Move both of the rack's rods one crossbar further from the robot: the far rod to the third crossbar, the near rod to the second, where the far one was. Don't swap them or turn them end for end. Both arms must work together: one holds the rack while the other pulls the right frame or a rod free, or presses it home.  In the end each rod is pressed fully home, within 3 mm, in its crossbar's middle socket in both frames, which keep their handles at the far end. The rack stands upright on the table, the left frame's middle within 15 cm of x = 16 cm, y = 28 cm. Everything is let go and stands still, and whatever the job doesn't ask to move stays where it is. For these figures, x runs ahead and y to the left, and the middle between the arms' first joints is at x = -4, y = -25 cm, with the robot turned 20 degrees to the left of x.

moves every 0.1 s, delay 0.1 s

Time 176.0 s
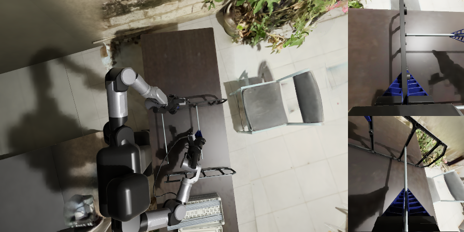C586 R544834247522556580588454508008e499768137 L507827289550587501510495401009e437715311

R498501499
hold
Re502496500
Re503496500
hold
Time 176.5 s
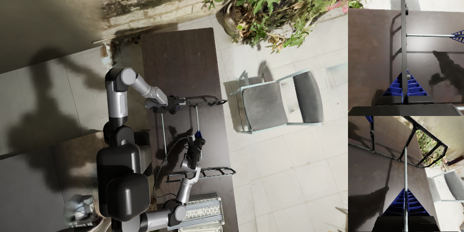C586 R543834247522556580589454508008e499768136 L507827289550587501510495401009e437715311

hold
hold
R500500500500499501525
R500500499500499501525
R502500499500500499518
hold
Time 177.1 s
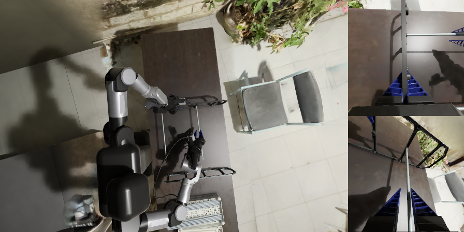C586 R543834247521556580589454509030e500767136 L507827289550587501510495401009e437715311

hold
hold
hold
R500497495
R498494491
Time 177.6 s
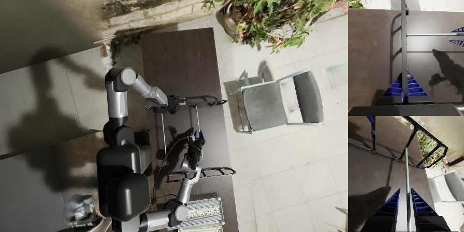C586 R543834247521555581589454509032e500767135 L507827289550587501510495401009e437715311

R495487481
R492482474
R486482474500500502500
R478483478
R483488486
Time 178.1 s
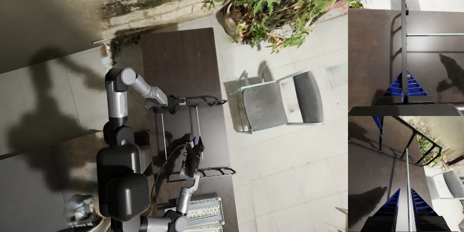C586 R539827235520556580589455509032e499766122 L507827289550587501510495401009e437715311

R478494491500500503500
R469496492500500505500
R467496493500499505500
R468496494500499504500
R466497494500500504500
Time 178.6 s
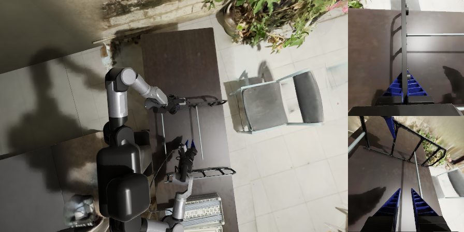C586 R525824231516558580592461510032e495768113 L507827289550587501510495401009e437715311

R463498494500500505500
R478498497500500504500
R479498496500500503506
R471498494500500504506
R463498494500499506500
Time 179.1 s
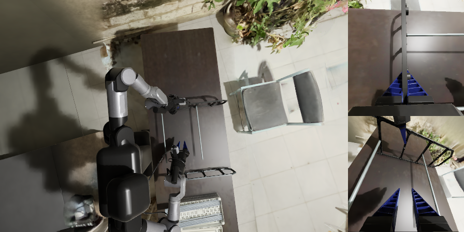C586 R510823228512559580594468510035e490772109 L507827289550587501510495401009e437715311

R478498497500500503500
R478499496500500503500e488510496
R469499495499500505500
R465497496500499505500
R478497498
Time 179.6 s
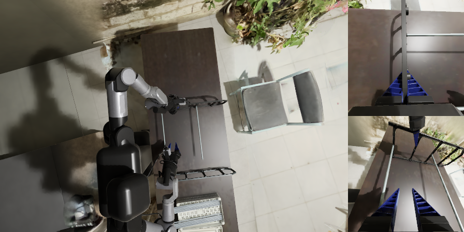C586 R495823226507561579596475510037e484776106 L507827289550587501510495401009e437715311

R481500497500500503500
R481500496499500503500
R479499496
R484499497500500502500
R486500498
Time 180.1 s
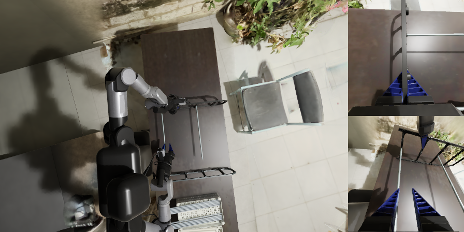C586 R486822224504561579597479511037e480778104 L507827289550587501510495401009e437715311

R490500498500500502500
R490500499
R492500499
R492501499
R492500499500500502500
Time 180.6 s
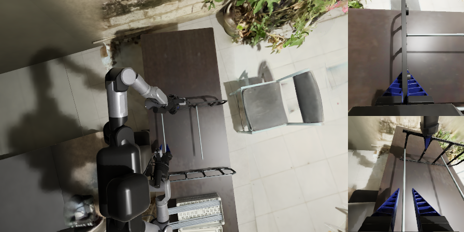C586 R481822223503561579598481511037e478780104 L507827289550587501510495401009e437715311

R492500499
R495500499
R497500499
hold
hold
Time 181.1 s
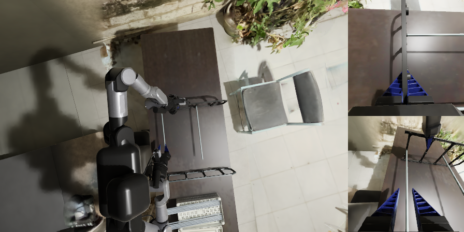C586 R479822223502561579598482511037e477781104 L507827289550587501510495401009e437715311

hold
R500505505
R501510511
R502516519499501500500
R503518522
R502517518
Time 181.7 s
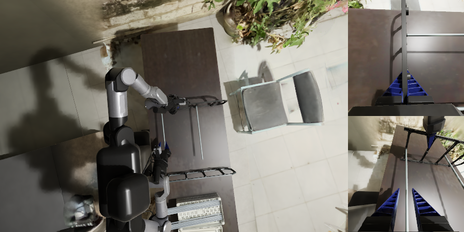C586 R479826229503561579598483510037e476783109 L507827289550587501510495401009e437715311

R502514515499500500492
R501511513499500500492
R501508511500500500495
R501507508
R501505507
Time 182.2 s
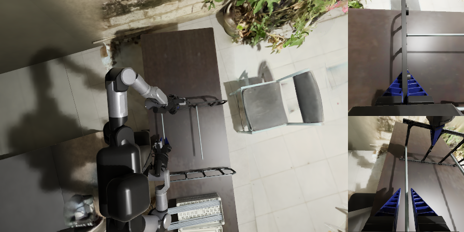C586 R480833235503562578598483510030e476787116 L507827289550587501510495401009e437715311

R500504506
R500503506
R500504506
R501504506
R500503505
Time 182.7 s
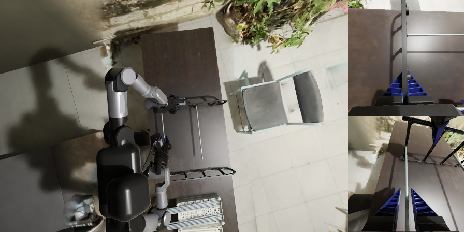C586 R480835238503562578598483510030e476788119 L507827289550587501510495401009e437715311

R500501503500500500471
R500500502500500500471
R500499501500500500485
R500499501500500500493
R500500501500500500493
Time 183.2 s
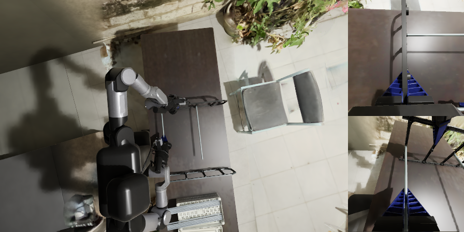C586 R480836239503562578598483510008e476788120 L507827289550587501510495401009e437715311

R500500501500500499493
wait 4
R500500499
R500500497
R501499494
R501500492
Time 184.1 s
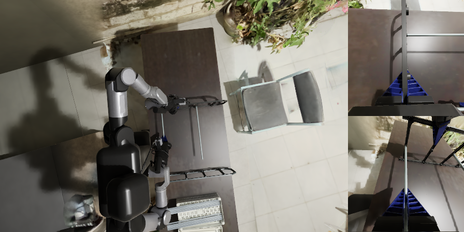C586 R480835239503562578598482510008e476788120 L507827288550587501510495401009e437715311

R502500489
R503500486
R513501487 L500501502
R523501490
R535500497
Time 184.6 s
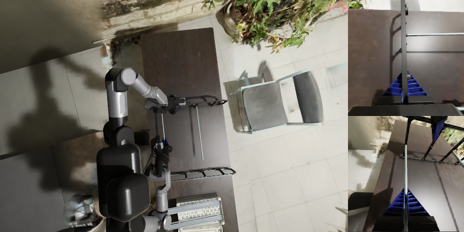C586 R483836233502562578598484510008e477785115 L507827288550586501510495401009e437715311

R539500501
R533499502
R533500501
R532500502
R532500502
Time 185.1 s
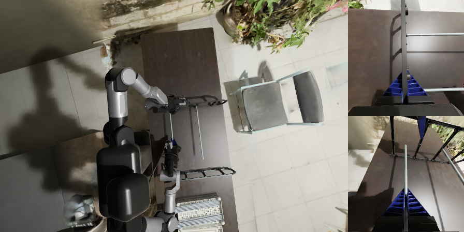C586 R498836234502562578598484510008e486779116 L507827289550587501510495401009e437715311

R521500501
R517500501
R516499502
R515499502
R512500501
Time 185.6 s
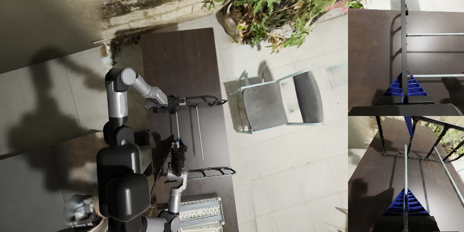C586 R508835235503562578598483510008e491775118 L507827289550587501510495401009e437715311

R509500501
R508500501
R506500501
R505500503
R505500505
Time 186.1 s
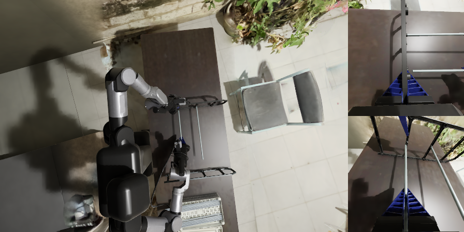C586 R512836235503562578598483510008e493773119 L507827289550587501510495401009e437715311

R503499504
R502500503
hold
hold
hold
